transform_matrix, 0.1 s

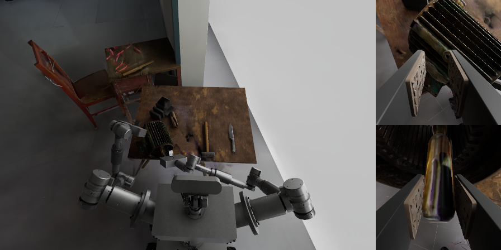R 373 202 84, 57 57 -59, 40 -82 -41, 25. L 449 342 270, 47 -18 -86, -36 -93 0, 21. Camera -196 13 1288, 57 3 -82, 4 -100 -1
right matrix: 0.718 0.400 0.569 0.373 0.004 -0.821 0.572 0.202 0.696 -0.408 -0.591 0.084; gripper: 0.025
left matrix: 0.805 -0.361 0.470 0.449 -0.313 -0.933 -0.180 0.342 0.503 -0.002 -0.864 0.270; gripper: 0.021

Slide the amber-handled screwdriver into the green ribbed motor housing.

right matrix: 0.717 0.400 0.570 0.377 0.003 -0.820 0.572 0.202 0.697 -0.409 -0.590 0.082; gripper: 0.000
left matrix: 0.806 -0.361 0.470 0.449 -0.313 -0.933 -0.180 0.342 0.503 -0.002 -0.864 0.270
